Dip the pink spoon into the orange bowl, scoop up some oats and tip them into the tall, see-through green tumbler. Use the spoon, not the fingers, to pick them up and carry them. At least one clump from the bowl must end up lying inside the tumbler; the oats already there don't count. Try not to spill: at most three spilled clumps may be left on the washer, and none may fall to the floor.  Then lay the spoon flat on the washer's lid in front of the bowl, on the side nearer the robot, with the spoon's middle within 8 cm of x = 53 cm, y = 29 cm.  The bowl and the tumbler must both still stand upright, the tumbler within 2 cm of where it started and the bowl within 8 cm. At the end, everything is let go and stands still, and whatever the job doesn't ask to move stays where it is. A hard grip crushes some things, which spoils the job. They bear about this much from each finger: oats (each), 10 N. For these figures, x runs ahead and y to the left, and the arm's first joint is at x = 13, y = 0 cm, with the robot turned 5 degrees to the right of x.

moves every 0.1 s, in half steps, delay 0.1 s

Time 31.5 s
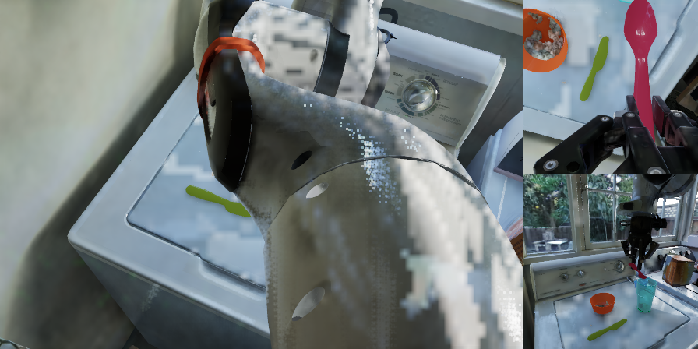C558 R504650349483598497497497400021e509557235

R414560511502532447490
R412574517501534446490
R411594526497534443490
R408608534496536442490
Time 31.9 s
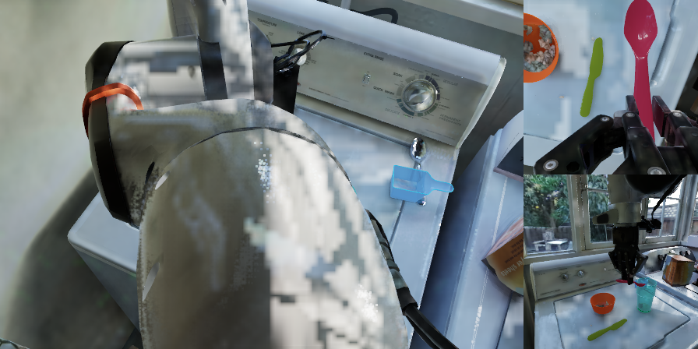C558 R489658349508600494482496402021e503556240

R414618538495534446490
R422624542493532452490
R439622539493528460490
R453618537493524465490
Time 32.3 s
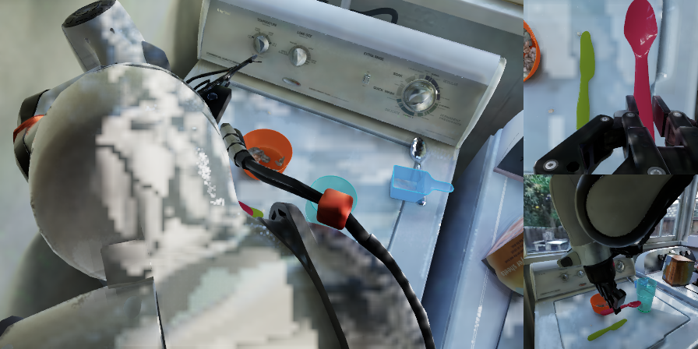C558 R475676350530594486466497406021e491558259

R468606533496518472490
R477596528498514479490
R486582522502508484490
R493572520506504489490
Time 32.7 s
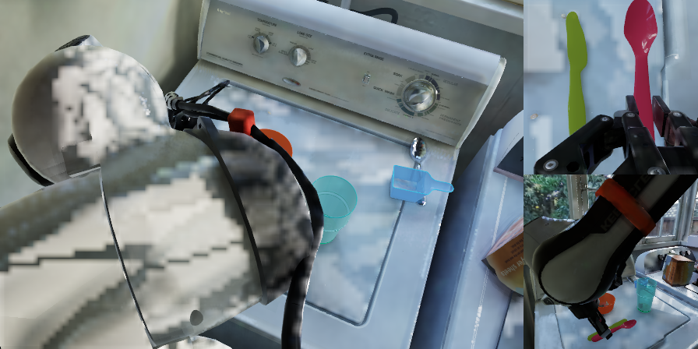C558 R469694353539589477457496410021e482565276

R496558519508500493490
R497548518508500496490
R495536516510500497490
R498528516510500497490
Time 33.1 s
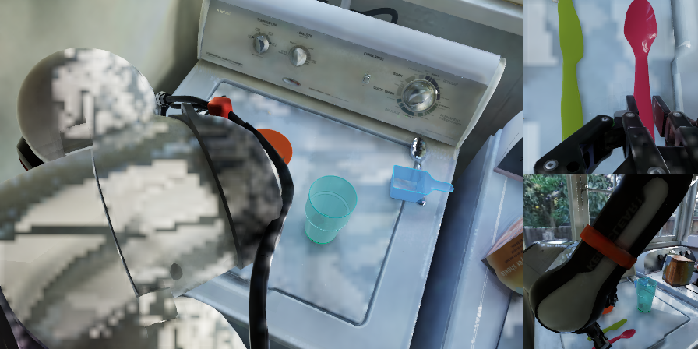C558 R469703353541588475456496411021e479570283

R498520516510498497490
R498516516510498497490
R498512516511498498490
R498510516511498498490
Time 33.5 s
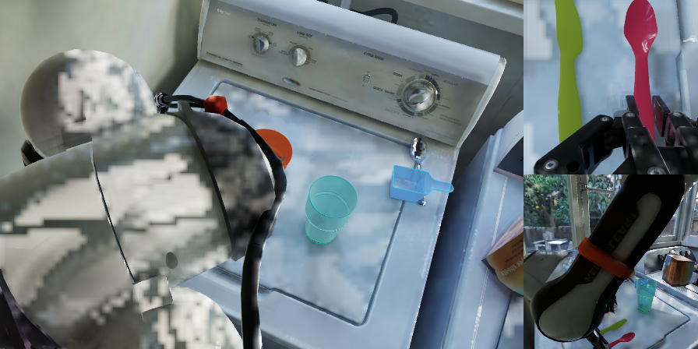C558 R469707353541588475456496411021e478571285

R498506513511498498490
R499504512508500499490
R499502512508500499490
R499502512508500499490
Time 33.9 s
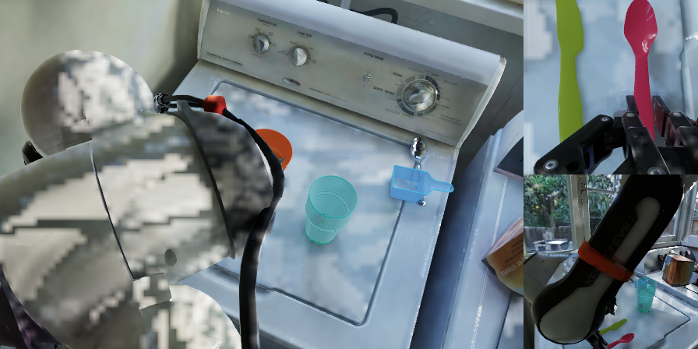C558 R469708353541588476456496410021e477572285

R499502512508500499490
R500502510508498499490
R499502504
hold
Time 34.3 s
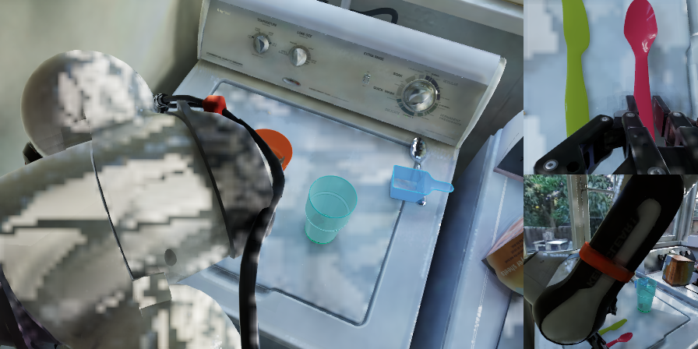C558 R469708355542588478456499410021e477572285

R499500494
R500500493
R502498494
R502498497
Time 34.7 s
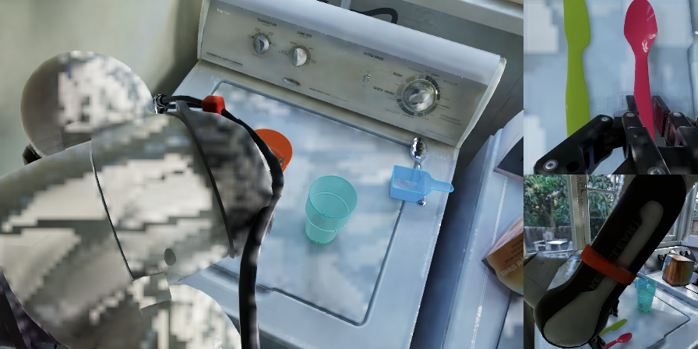C558 R468708355542588480456500410021e477572285

R502496497
R502496497
R502496497
R500496497
hold
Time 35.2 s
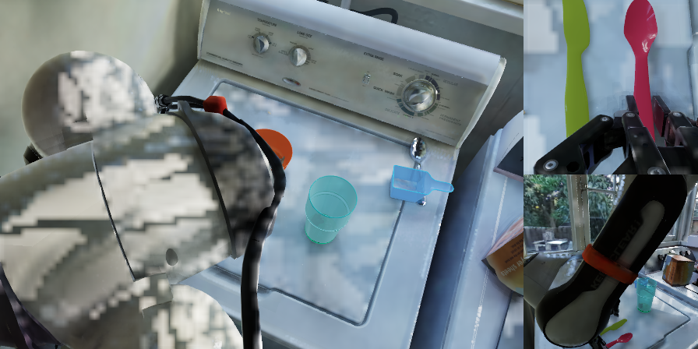C558 R469708355542588479456500410021e478572285

R500498500500500500525
R500498500500500500525
R502496501500500500525
R502496501500500500518
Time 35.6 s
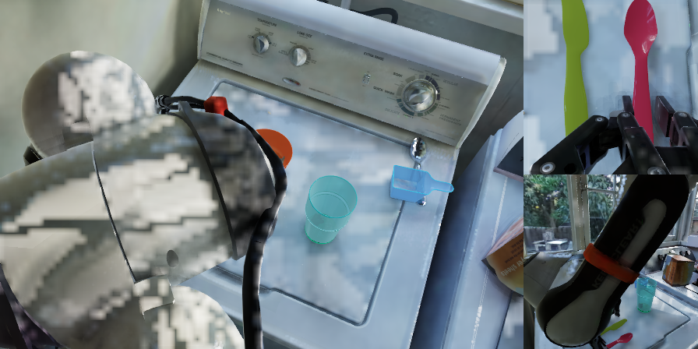C558 R469708355542588480456500410032e478571285

R502486501500500500510
R500476500
R501444498498500499540
R502416497498500499540
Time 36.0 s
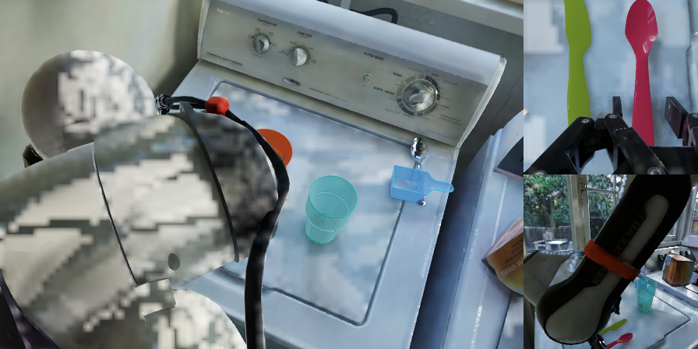C558 R468706356542589481456501410047e479570283

R502392494496500499540
R500378493496500499531
R499388492494500501523
R495404494494500501514
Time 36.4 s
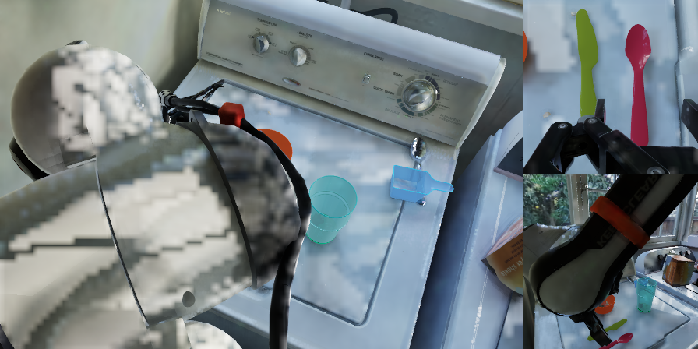C558 R470692356542589482456503410078e481566277

R492432491492500501506
R489456492492500501500
R486478492492500501500
R486490495490500503500
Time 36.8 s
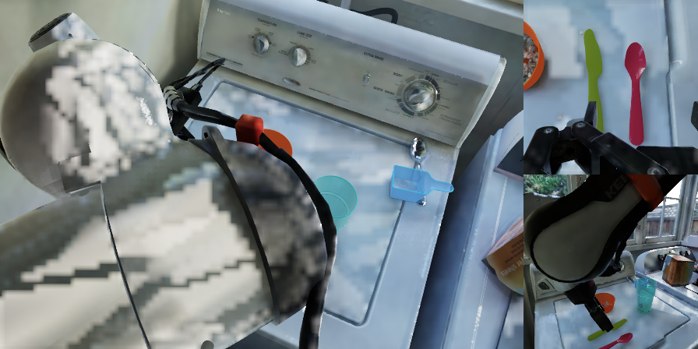C558 R471682356543589483456504410088e484563271

R486494495490500503500
R486496495490500503500
R486496495492500501500
R488496496492500501500
R488496499492500501500
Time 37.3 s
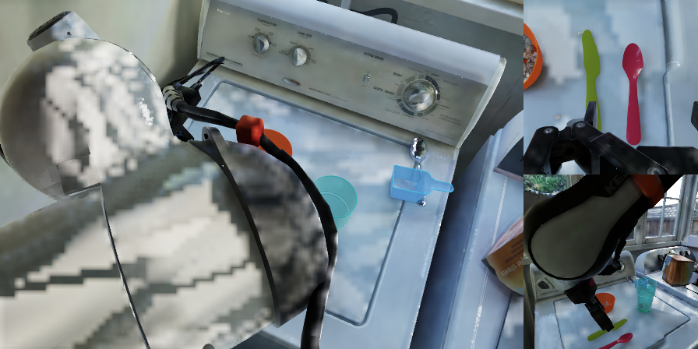C558 R470681355542589482456503410088e484563271

R492498504
R496504505
R500506507
R502506504
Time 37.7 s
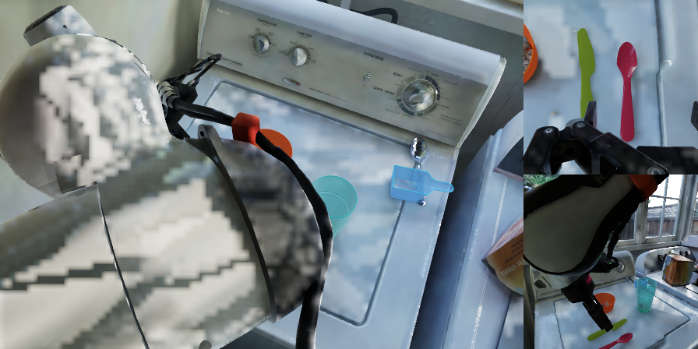C558 R468680355542588479456500410088e483563272

R503504502
hold
hold
hold
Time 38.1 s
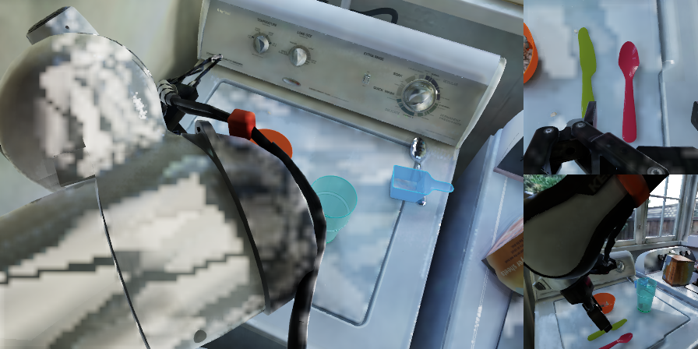C558 R469681355542588479456499410088e483564273

hold
hold
hold
hold
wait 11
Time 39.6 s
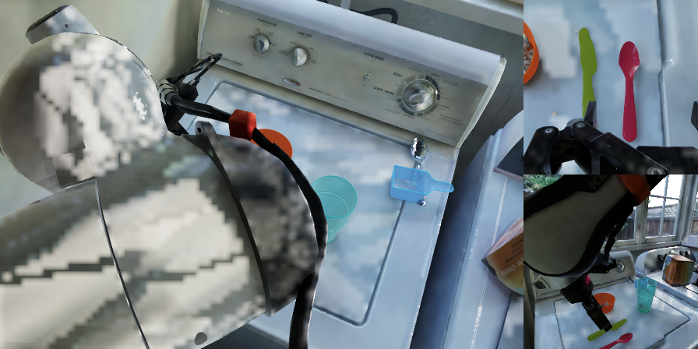C558 R469680355542588479456500410088e483564273

hold
hold
hold
hold
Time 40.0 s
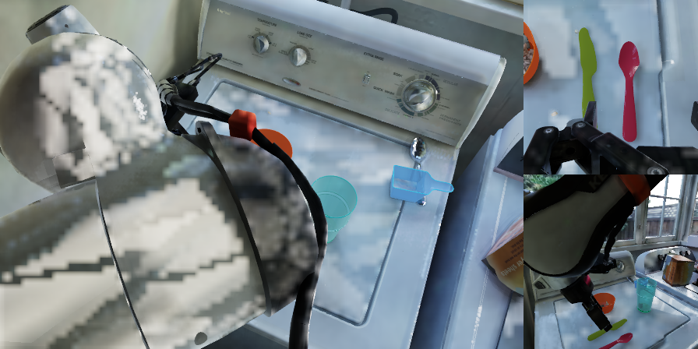C558 R469681355542588479456499410088e483564273

done
